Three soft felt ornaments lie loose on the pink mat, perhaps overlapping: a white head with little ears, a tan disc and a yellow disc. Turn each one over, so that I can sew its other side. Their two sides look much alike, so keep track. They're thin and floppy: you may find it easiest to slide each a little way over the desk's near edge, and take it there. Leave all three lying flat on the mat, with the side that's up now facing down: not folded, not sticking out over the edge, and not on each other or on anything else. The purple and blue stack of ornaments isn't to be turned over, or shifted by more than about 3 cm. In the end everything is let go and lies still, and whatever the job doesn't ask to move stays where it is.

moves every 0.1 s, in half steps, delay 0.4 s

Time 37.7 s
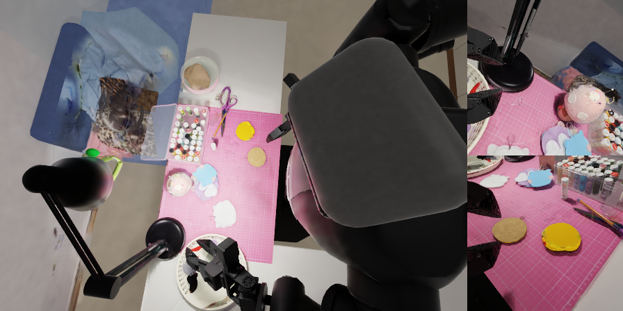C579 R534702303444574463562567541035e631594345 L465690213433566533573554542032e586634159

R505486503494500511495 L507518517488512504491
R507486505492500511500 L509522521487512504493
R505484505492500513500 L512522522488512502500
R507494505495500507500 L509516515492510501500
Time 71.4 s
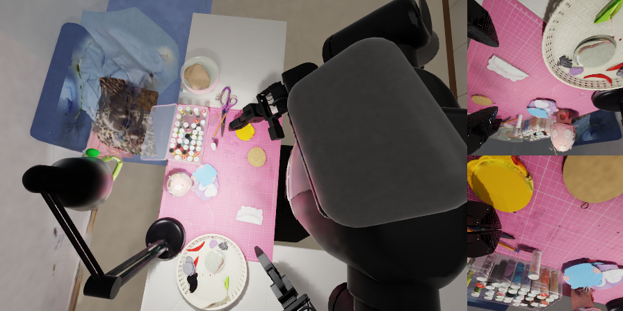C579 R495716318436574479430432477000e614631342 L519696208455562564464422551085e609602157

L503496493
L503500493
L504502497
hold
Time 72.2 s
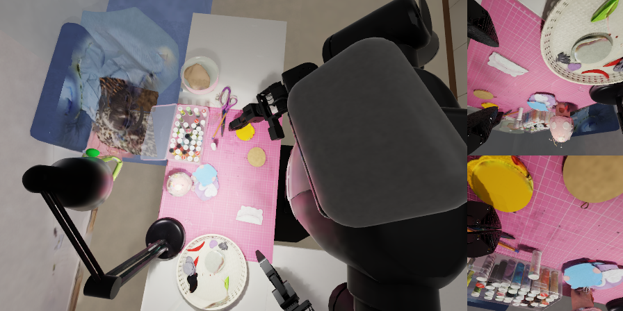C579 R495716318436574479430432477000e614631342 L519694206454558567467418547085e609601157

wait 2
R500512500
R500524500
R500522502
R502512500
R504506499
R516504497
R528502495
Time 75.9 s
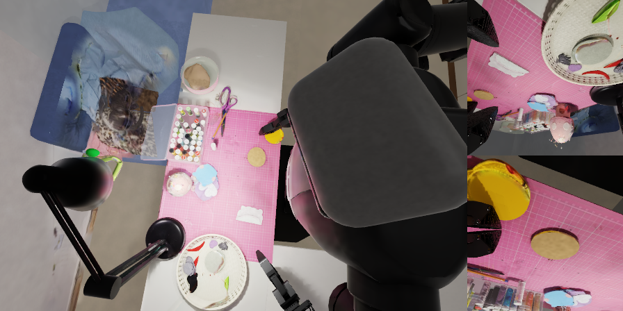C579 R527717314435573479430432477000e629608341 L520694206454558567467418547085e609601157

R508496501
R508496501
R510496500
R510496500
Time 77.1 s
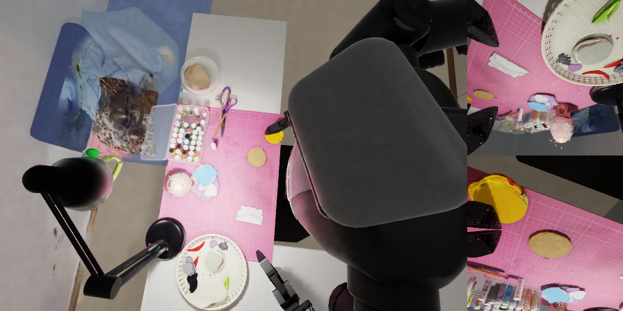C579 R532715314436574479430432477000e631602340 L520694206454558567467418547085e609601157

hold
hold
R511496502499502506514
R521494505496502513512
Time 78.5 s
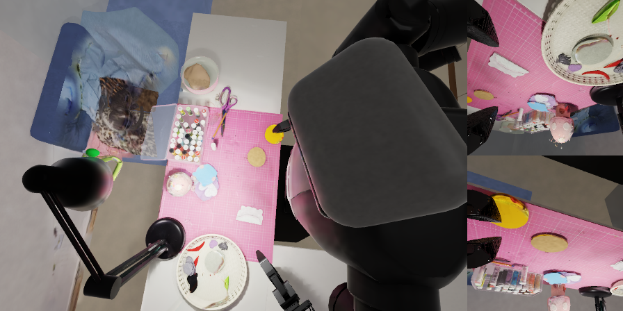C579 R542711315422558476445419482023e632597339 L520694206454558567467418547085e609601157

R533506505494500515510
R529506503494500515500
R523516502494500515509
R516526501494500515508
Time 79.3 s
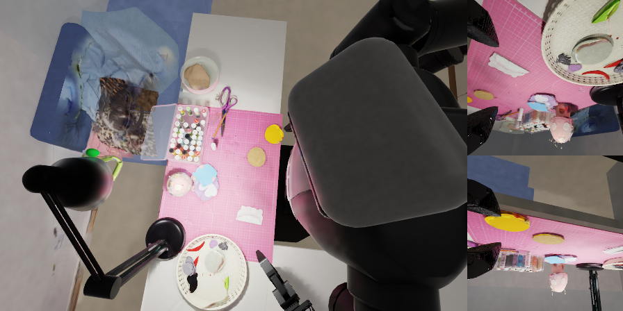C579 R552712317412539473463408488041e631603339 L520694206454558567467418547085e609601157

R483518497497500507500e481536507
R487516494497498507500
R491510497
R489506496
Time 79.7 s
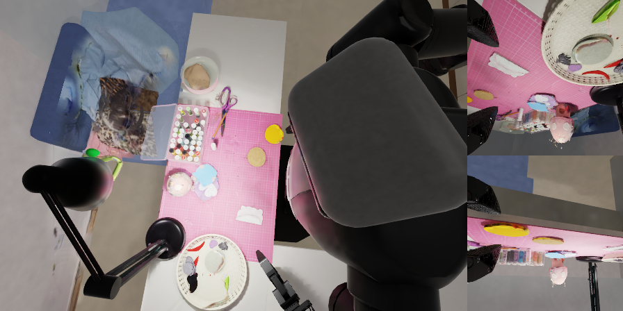C579 R552717317408529473473404491044e628613337 L520694206454558567467418547085e609601157

R489504494
R485504492
R485502492
R487500494
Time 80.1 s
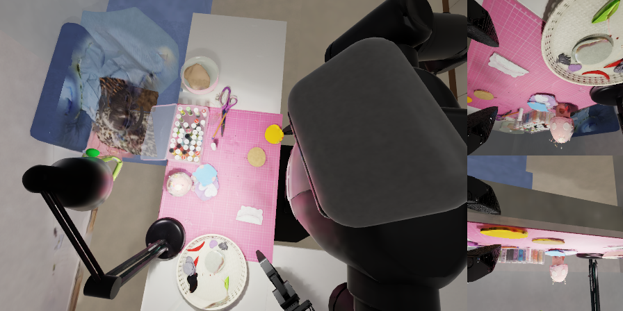C579 R550719317407525472476403492044e626617337 L520694206454558567467418547085e609601157

R489500494
R489502496e496504511
R489502496e494504511
R489502496
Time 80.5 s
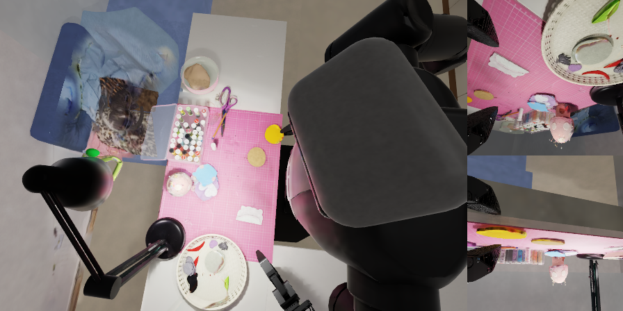C579 R548720316407526472476403492044e625618338 L520694206454558567467418547085e609601157

R491500495
R498500500500500500483
R504502501500500500483
R505502503500500500487
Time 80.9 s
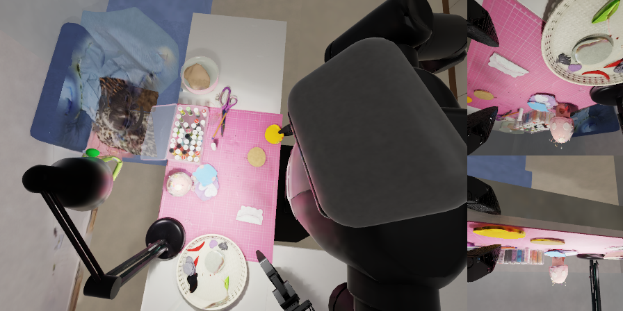C579 R546720315407526472476403492044e625618338 L520694206454558567467418547085e609601157

R505500503500500500475
R505500503500500500478
R503496504500500500476
R501492504500500500487
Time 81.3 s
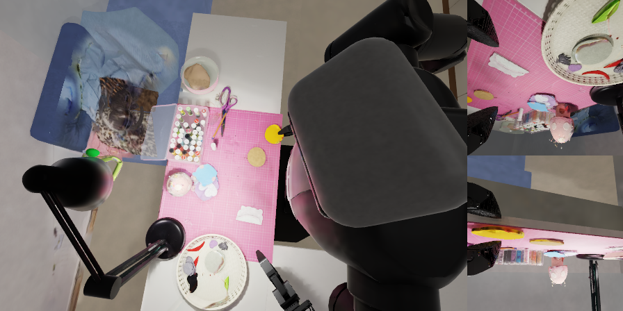C579 R546720315408526472475403492031e625618338 L520694206454558567467418547085e609601157

R500494502500500500491
R500498502500500500491
R500500502500500500491
hold
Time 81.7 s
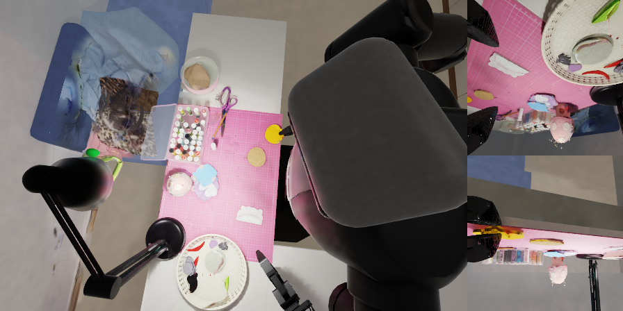C579 R547719315408526472475403493009e625618339 L520694206454558567467418547085e609601157

R498476502503500493491
R496454503504500487491
R492424499505500483491
R488408500506498477491
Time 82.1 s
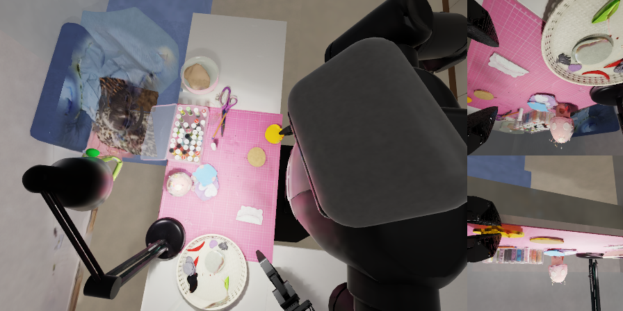C579 R547719315408526472476403493009e625616339 L520694206454558567467418547085e609601157

R481432497505498483491
R477468498504500489491
R475488498503500491491
R473488498503498493491
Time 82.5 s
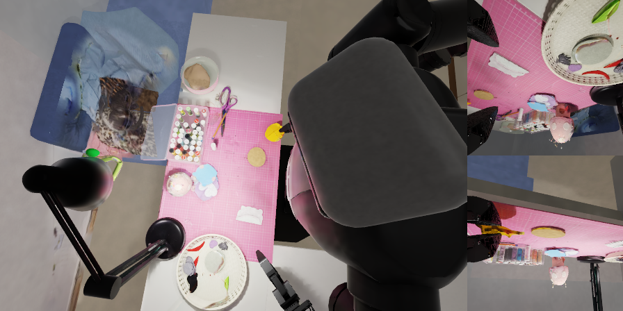C579 R545709315411537473465407489009e629605342 L520694206454558567467418547085e609601157

R471488499503498493491
R471486499503500491491
R475488498501500492491
R473492498501500494491
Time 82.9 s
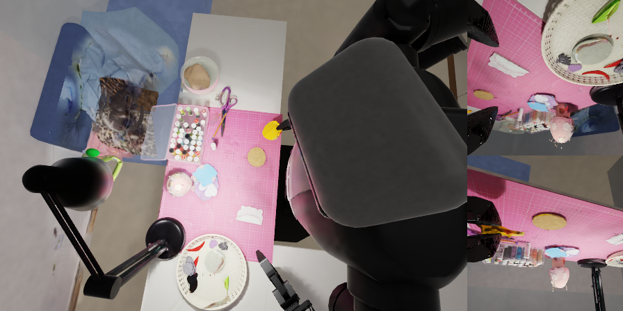C579 R541702315415545474457411486009e631594345 L520694206454558567467418547085e609601157

R471498499503498493491
R469498497
R467498497501500496491
R467500497501500494491
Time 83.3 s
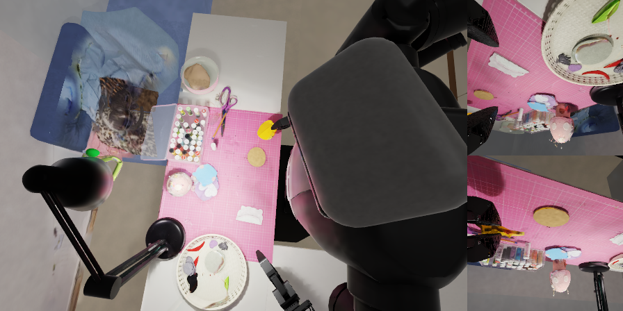C579 R536701315418551474452414485009e630593347 L520694206454558567467418547085e609601157

R465496496501500496491
R467498497503498495491
R473498498
R473498498501500496491
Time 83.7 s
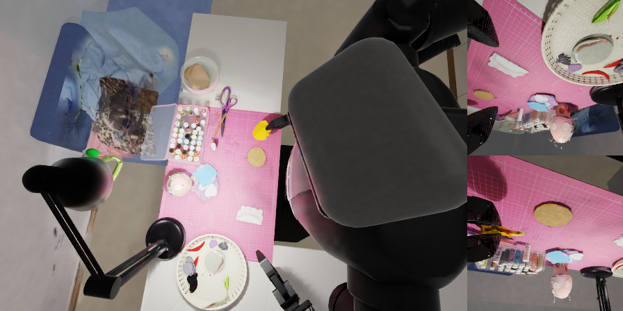C579 R530701314420555475448416483009e630594348 L520694206454558567467418547085e609601157

R471500497501500494491
R465496496501500496491
R467498497501498496491
R467498497501498496491
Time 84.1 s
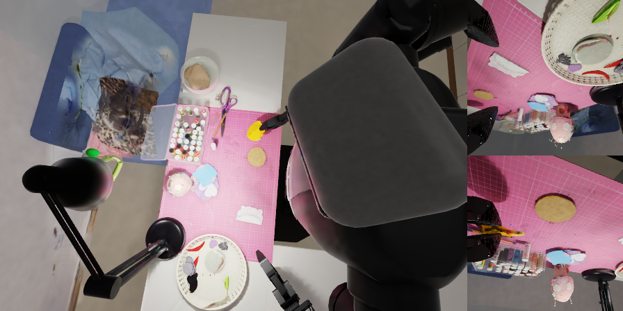C579 R525702314423559476444419481009e629598349 L520694206454558567467418547085e609601157

R467498497501500496491
R465496496501500496491
R473498496501500496491
R473496496501498496491
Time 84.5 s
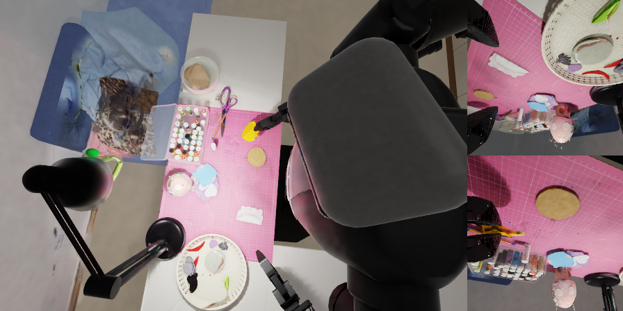C579 R519702314426563476440422480009e627601350 L520694206454558567467418547085e609601157

R471500497501498494491
R465496496501500496491
R467496495501500496491
R467498495501500494492
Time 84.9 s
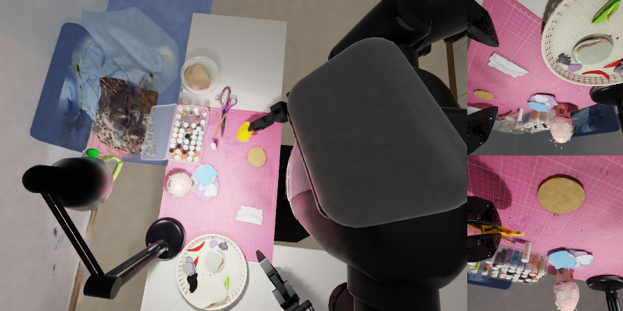C579 R514702313429567477437425479009e625606350 L520694206454558567467418547085e609601157

R467498495503498493491
R465496496501498496492
R473496496
R473498496501500496491
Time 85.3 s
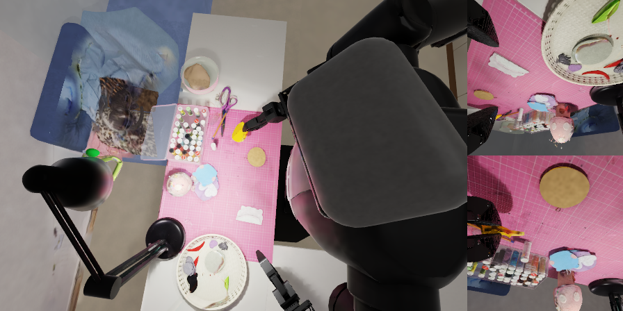C579 R509702313432570478434428478009e623611351 L520694206454558567467418547085e609601157

R473502494503500491492
R465496494503500493492
R473496496501500496492
R483494497472536488492
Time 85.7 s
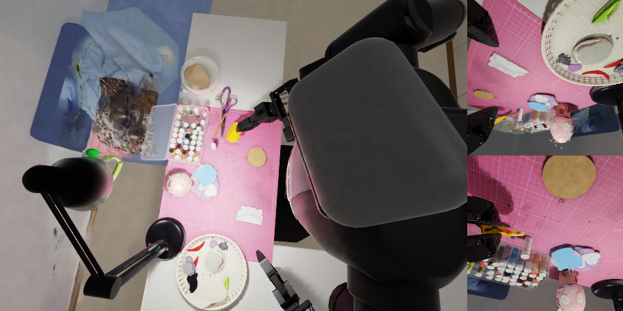C579 R503703313436574479430432477009e619618352 L520694206454558567467418547085e609601157

R494498499442572481492
R497496494432584479492
R500498498434584478492
R496496499434584478492e504522398
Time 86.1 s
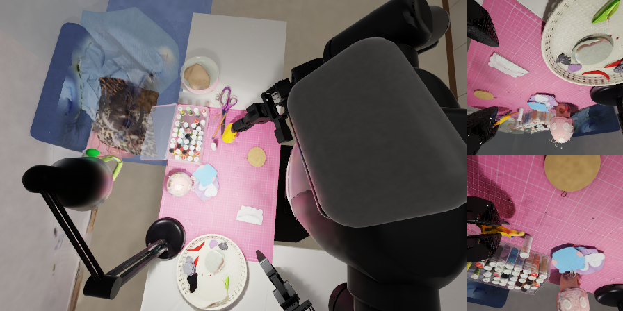C579 R498703312439577480425436482009e616623349 L520694206454558567467418547085e609601157

R494496499434584478492e490524404
R491492493434584480492
R491490493432584483492
R490490500434584482492e475528494
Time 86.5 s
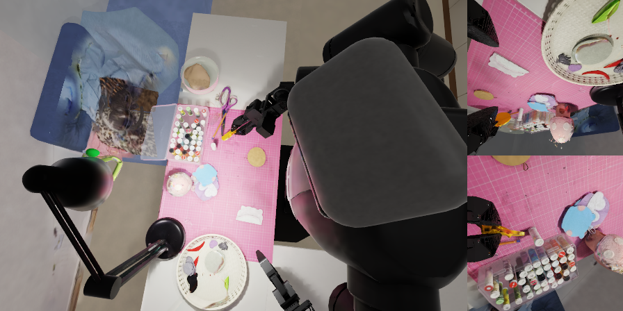C579 R499703312440577480428458556009e620629327 L520694206454558567467418547085e609601157

R491490506436584480492e477526520
R493492507429590477492
R499494506418602471492e493508519
R507498507409612464492e507494527
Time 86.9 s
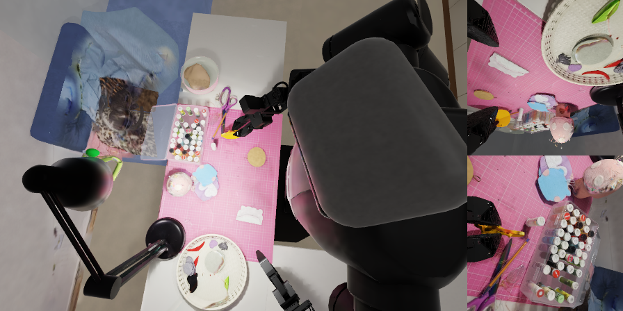C579 R499703311440577479475506597009e617633313 L520694206454558567467418547085e609601157

R510496509398622462492
R516498514400620460492e520478513
R527508516402614457492e524474508
R535518515418592459492e521476507
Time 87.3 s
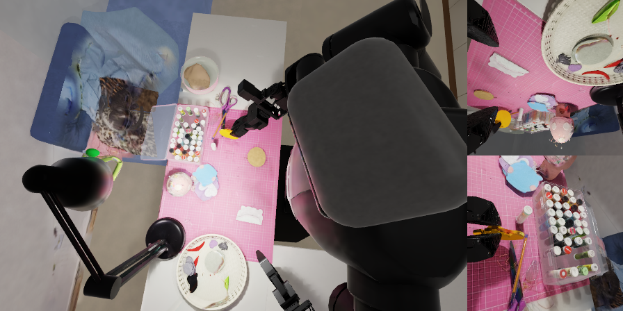C579 R496702310436574480518539590009e616635315 L520694206454558567467418547085e609601157

R536524508440564465492e517482503
R531526503472526488492
R521520507493504505492
R527524516499500506492e524468547
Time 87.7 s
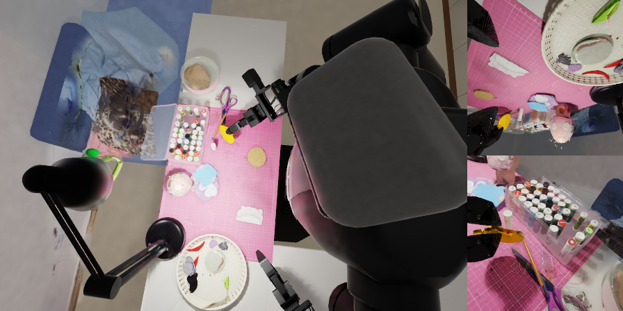C579 R494700312435574481558564550009e618633317 L520694206454558567467418547085e609601157

R525522516497500507492e522466559
R530524507497498505492
R526522510497500507492
R518516511e509476545
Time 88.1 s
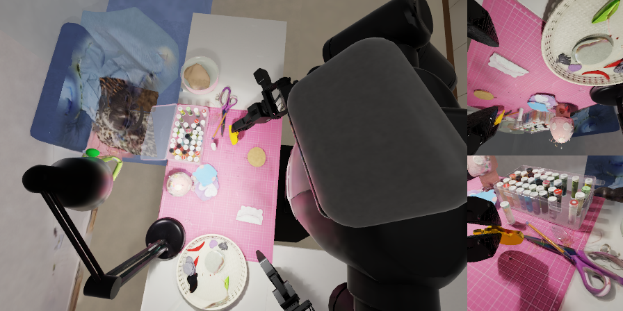C579 R499704314435573479569569523009e621628319 L520694206454558567467418547085e609601157

R520516513499500504492e507472558
R525516504497496507492
R530522509497500505492
R525518514499500504492e504480534
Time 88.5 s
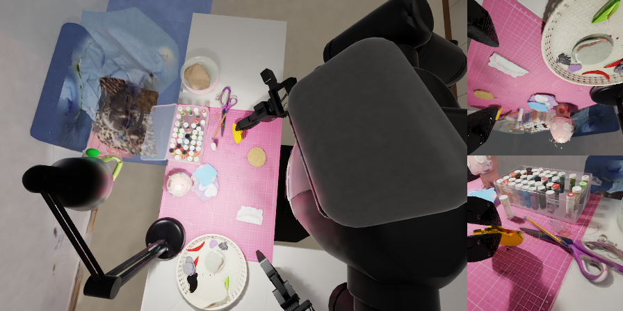C579 R503707317431569478566572522009e624623326 L520694206454558567467418547085e609601157

R521516515499500504492e501480540
R521516507497498505492
R519516505497500505492
R517514507
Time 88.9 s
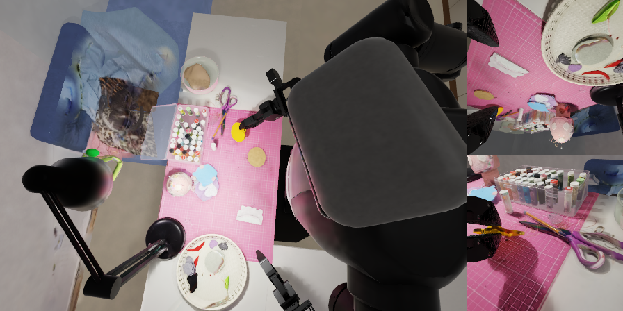C579 R507709318428565476562576521009e626620333 L520694206454558567467418547085e609601157

R513510506500500502492e497490521
R511508506e498490525
R513508504498498502492
R513508504
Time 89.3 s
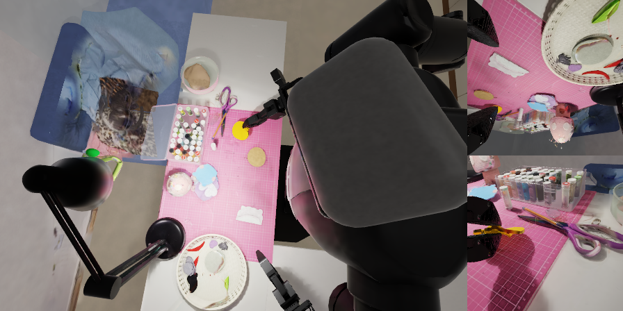C579 R510712320426562475559579519009e626617338 L520694206454558567467418547085e609601157

R511508506
R509506507500500502492
R509506507
R509508507500500502492
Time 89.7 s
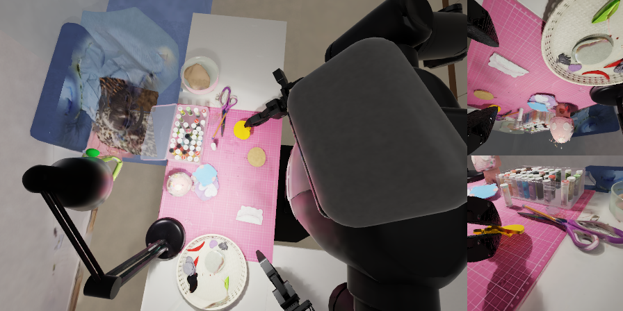C579 R512713321424560474557580519009e625616340 L520694206454558567467418547085e609601157

R509506507
R509506507
R509506507498500502492
R509506507e498496512
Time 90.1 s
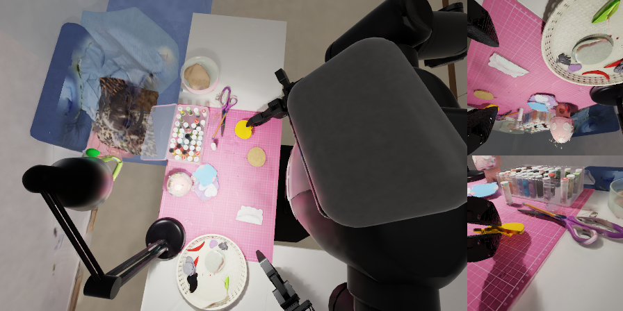C579 R513714322424559474556581519009e626615341 L520694206454558567467418547085e609601157

R507506507e498496512
R507500503
R509498505
R507498505
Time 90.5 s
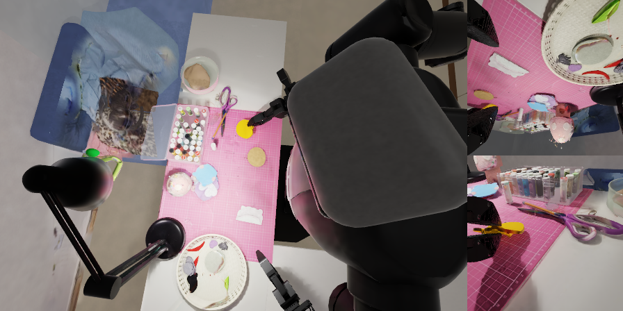C579 R515715323423558474555582519009e626615341 L520694206454558567467418547085e609601157

hold
hold
hold
hold
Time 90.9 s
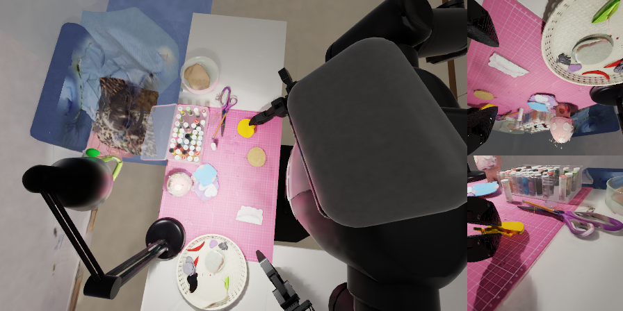C579 R516715324423558474555581518009e626614342 L520694206454558567467418547085e609601157

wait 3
R500500500506500485518 L497506509488508498496
R500500500511500470518 L495512517473516494500
R491494497513500466524 L490506528469520495492
R491498497513500466516 L489504530471520495494
R498500500511500468511 L491504530471522495491
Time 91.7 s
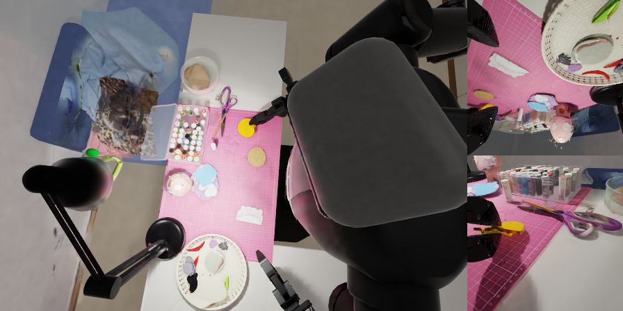C579 R517716324426563475559578520010e626614343 L520696206456561565466421551084e608602156

R508502501511500468506 L491506530471522495494
R517496503507500481500 L492502528477516498492
R515488504 L494500523486512498494
R528492510499500496500 L497502517488510498500
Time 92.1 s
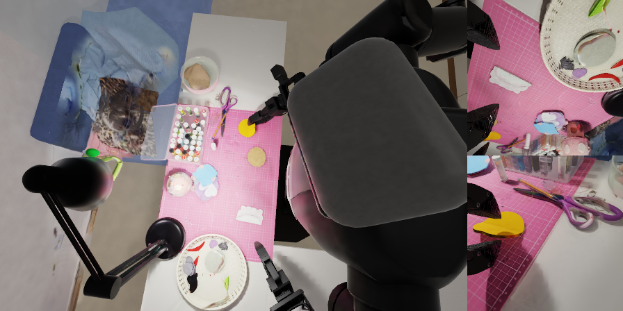C579 R518717325446582482578557526035e625614344 L519699210468578554471438573076e604604153

R530492509 L494502515488510498500
R519494507 L496500515491508497500
R517488505500500500506e513480490 L494500513492508499495
R513478504501500504506e514474490 L496502511490508500495
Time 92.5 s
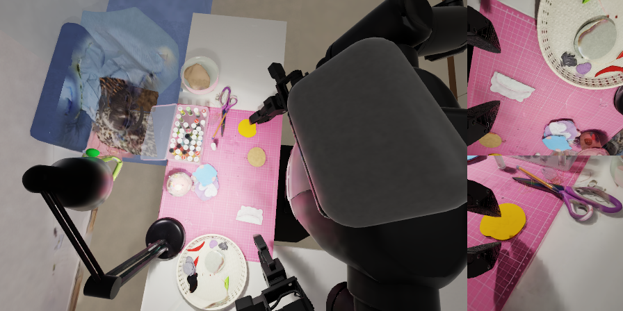C579 R521716325453587484582550527037e625613344 L518700213474586545476449583069e599607149

R515476508499500504500 L496502515488510498500
R517476507499500504500 L496502515489510498500
R517476507499500504500 L496502515489508498500e471528497
R513486504 L498502511492506499500e482522501
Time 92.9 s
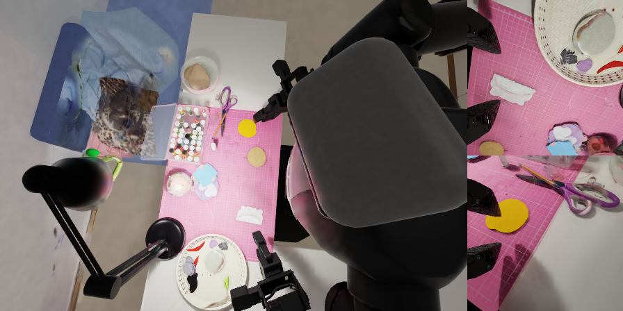C579 R525712327453587484582550528042e628607344 L517701215478590538480458588065e593611146

R509484503498500511514 L495502517489510498500
R502474500493500521514 L496506515479514495500
R511480504493502519511 L493504521481514497500
R511480508495502519518 L496504525483514497491
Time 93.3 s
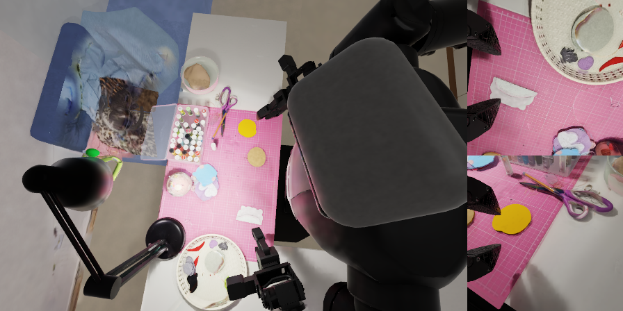C579 R528708328450585483581553527043e630601344 L517701217482593532484465592064e586616145

R509478507493500519515 L495508521481514495491
R511480504493500519511 L493508521481514495493
R509480505495502519518 L493506521481514495493
R509478505493502519515 L495506521481514495495e410530505
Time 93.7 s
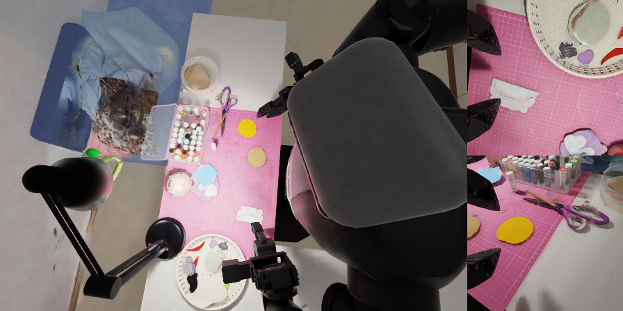C579 R527702327436574478570567524060e632595342 L517703219488598518491481598062e576625146

R507478505493500519511e499484508 L495506521481514497500e349484470
R507492505497500509505e498490512 L498510511473520496494
R508504499 L501514506466524493495
R504504499 L499520496465522494494e222412550
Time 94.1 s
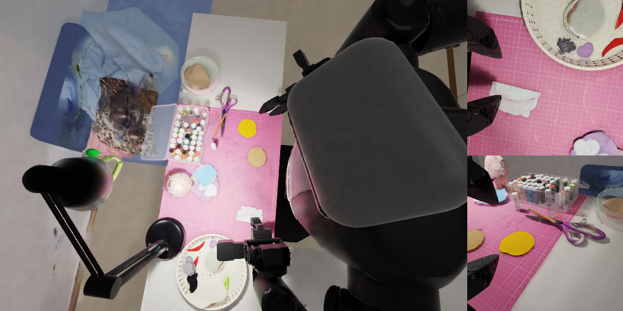C579 R527696327425561474558579519080e633591341 L516704222493600505499495600052e560633148

R502502500 L494526477461518494500e250412567
R502502502 L487530460457516497500e282414578
R502502502 L479530449458514501500e322422578
L474528452468512503500e378438561
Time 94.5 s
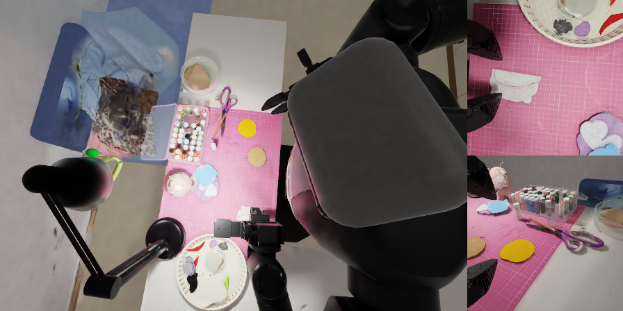C579 R528694328423558474554582519085e633590342 L516705230495600500507500600047e535630148

L479520471483508505500e439462534
L492514491
Re496496511 L500510502
Re496496511 L498510502
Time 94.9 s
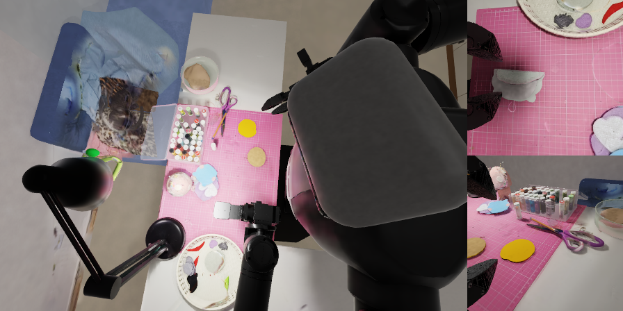C579 R528694328423558474555582518085e633590342 L516708230499599484514516598045e507622157

R501500496 L501510504e475482518
L502510502e469476521
L498508498
L500508500
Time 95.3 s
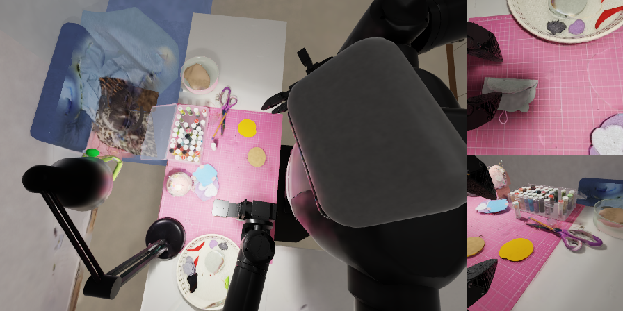C579 R528695328423558474555581519085e632589343 L514711228497598479516521596045e499618163

L498508502
L501510504e477484520
L501510504e472480525
L496508501
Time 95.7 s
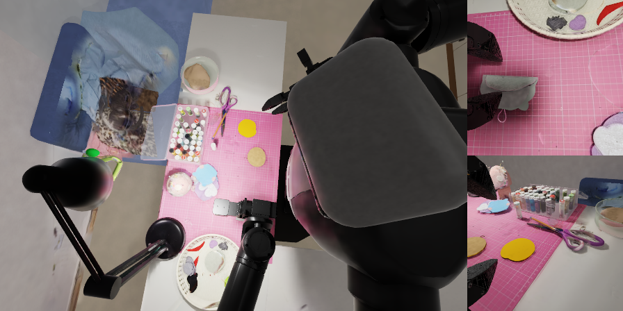C579 R528695328423558474555582519085e632589343 L515713228497598479516521596045e495616166

L498508500
L500506500
Le489490508
Le491488508
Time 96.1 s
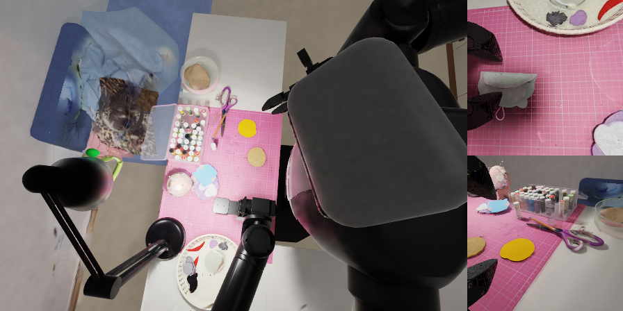C579 R528695328423558474555582519085e632589343 L515715229497598480516521596045e492615169

hold
hold
hold
hold
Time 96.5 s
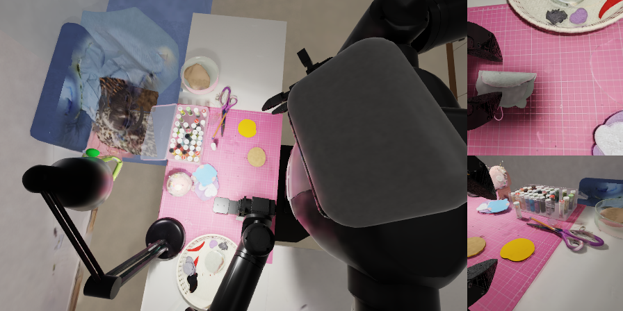C579 R528695328423558474555582519085e632589343 L515716229497598479516521596045e491614170

L500502498
L499506496
L499510492
L497508494e486484512
L497508496e481482519
L496508499
L500510498
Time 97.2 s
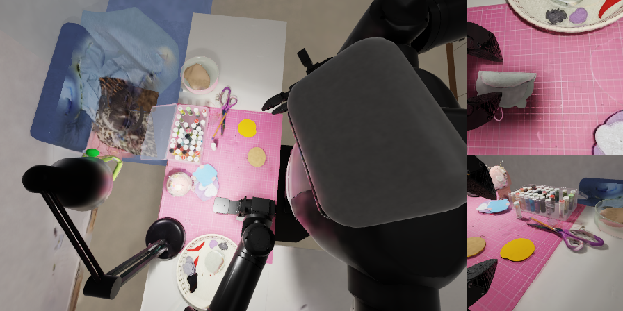C579 R528695328423558474555582519085e632589343 L515716229497598480516521596045e490613171

L500510498
L500508500e488490516
L500508500e485488519
L500500500
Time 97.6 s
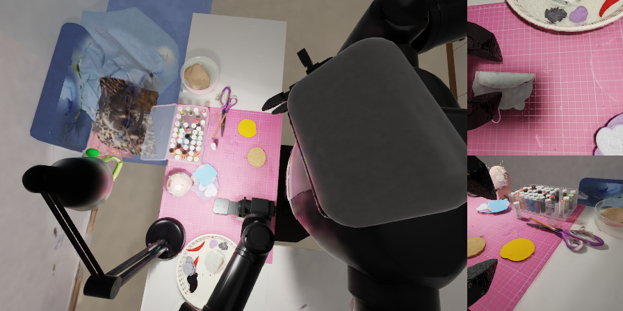C579 R528695328423558474555582519085e632589343 L514718228497598479516521596045e489612173

hold
hold
hold
hold
